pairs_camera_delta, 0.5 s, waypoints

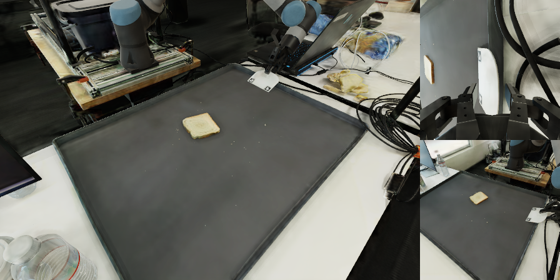R 260 -292 881, -54 82 18, 53 17 83, 40. Camera 468, 1 -70 -72

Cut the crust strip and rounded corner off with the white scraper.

grip=-40
